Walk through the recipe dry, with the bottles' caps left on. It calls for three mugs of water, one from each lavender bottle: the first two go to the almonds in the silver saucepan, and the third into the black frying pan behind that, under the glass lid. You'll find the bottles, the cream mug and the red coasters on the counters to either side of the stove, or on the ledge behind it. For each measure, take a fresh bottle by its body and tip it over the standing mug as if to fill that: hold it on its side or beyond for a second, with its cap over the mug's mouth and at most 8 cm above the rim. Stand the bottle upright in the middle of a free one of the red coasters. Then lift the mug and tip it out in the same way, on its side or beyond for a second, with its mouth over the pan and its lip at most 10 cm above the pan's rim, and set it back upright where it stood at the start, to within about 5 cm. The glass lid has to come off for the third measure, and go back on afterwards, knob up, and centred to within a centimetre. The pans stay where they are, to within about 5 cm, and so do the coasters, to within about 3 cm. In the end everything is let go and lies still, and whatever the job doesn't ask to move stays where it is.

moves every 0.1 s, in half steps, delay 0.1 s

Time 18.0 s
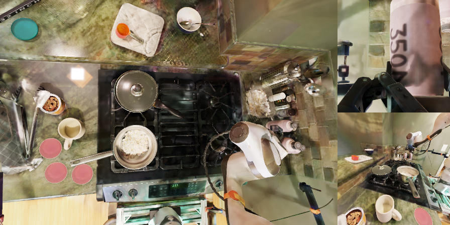C575 R664664242588545486515502599065e555594151

hold
hold
hold
R501502503
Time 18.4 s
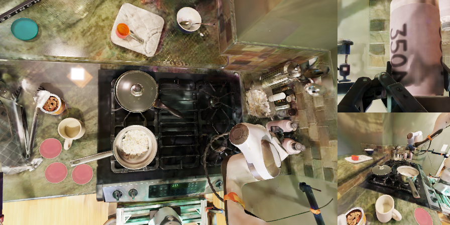C575 R664664241589544486515501599065e554594150

R501502503
R501502503
R501502503
hold
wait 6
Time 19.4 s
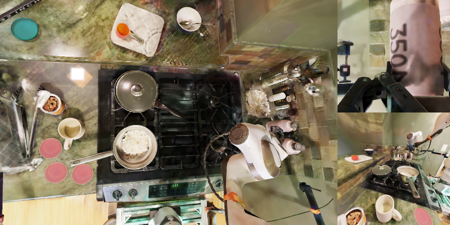C575 R664664241589544486515501599065e554594150

hold
R495498509e503500503
R481500525499494502490e501500503
R455500550499486504490e500500500
R424502580498478506490e496500499
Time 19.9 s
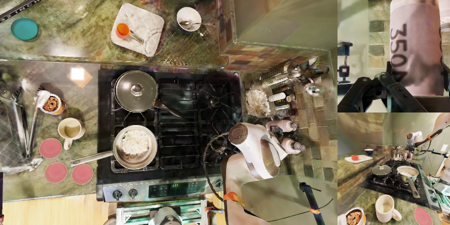C575 R663664243589545487514501599065e554594150

R391502602497468509490e495500496
R362502620495460513490e494500492
R331502630494454517490e495498490
R302500633494448519490e494498485
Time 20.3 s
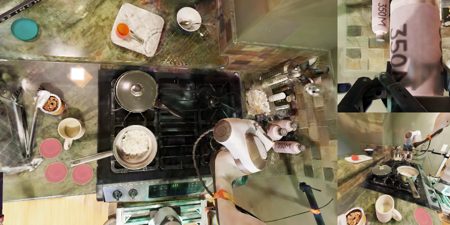C575 R643665261588547505493501600065e553594150

R274498630491444520490e495498484
R247498621489438520490e496498482
R225494607489434520490e496498480
R304494566490454516490e498498482
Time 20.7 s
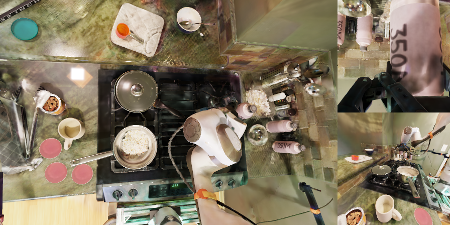C575 R611666280580554528466502594065e553593149

R295490550491452514490e500498481
R272490543489444515490e503498480
R222488534488434517490e505498479
R290488515490452511490e506498483
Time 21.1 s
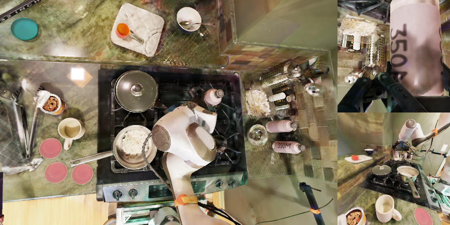C575 R575666291565560547441501580065e552593147

R281484499490450511490e506498481
R269484485490444511490e510498482
R234482468489436513490e511498485
R222478448489434513490e513498486
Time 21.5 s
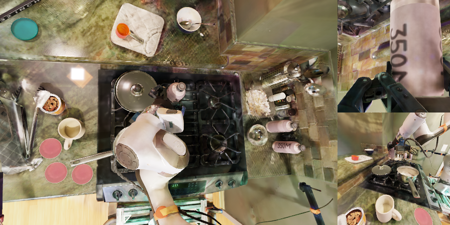C575 R538665293546564562420499560065e552593146

R232476430488436511490e513498487
R261476421489440509490e514500490
R293478419489446507490e515500493
R327480420491452508490e515500494
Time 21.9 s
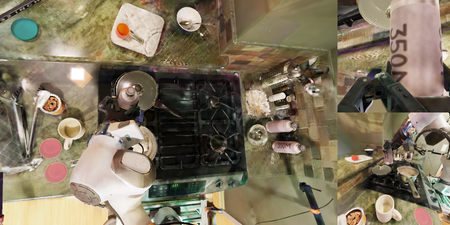C575 R496662283520568571405496531065e553593144

R360482427492460506490e514500496
R396486439492470504490e511500498
R435488457493478502490e511500498
R466492476493488502490e509500499
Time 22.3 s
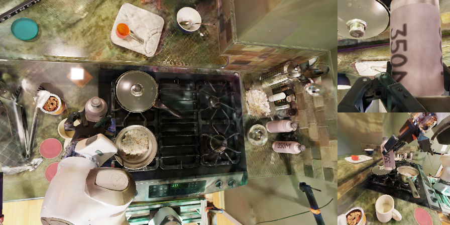C575 R473660273504569572401494512065e554593144

R487494487495492502490
R498494493496496501490
R500494494496496501490
R499496491496496501490
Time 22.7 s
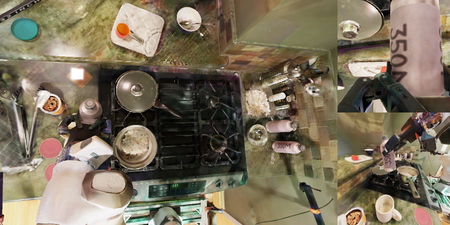C575 R471660272502570572401494509065e554593144

R497496490496496501490
R499496491
R498496493
R502498494
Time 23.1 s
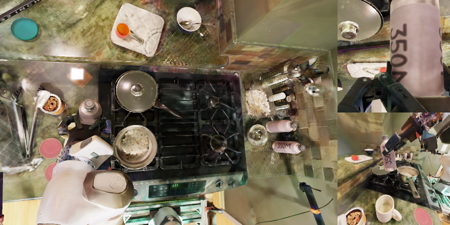C575 R470659271501571571401493508065e554593144

hold
R503502499
R503504499
R503504499
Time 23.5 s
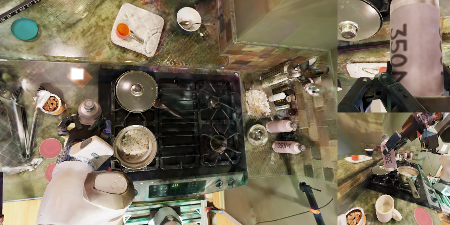C575 R470659271500571570400493507065e555593144

R501504498
R501504498
R501504498
R503504499
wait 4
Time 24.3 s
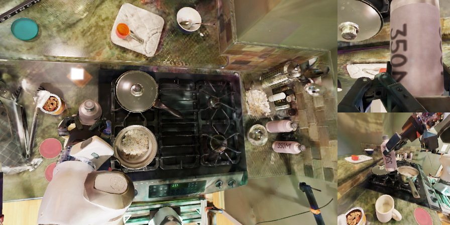C575 R470659271500571570400493507065e555593144

hold
R479512488485504506490
R457524479469504511490
R439534473458504513490
R427538477454504512490
R423540484454506512490
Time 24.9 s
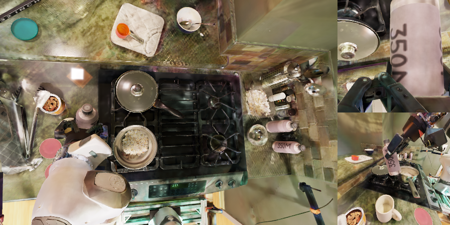C575 R466664265497581558401489511065e554593145

R419544489454506512490
R420544492454504512490
R420544492454504512490
R425544491451504513490
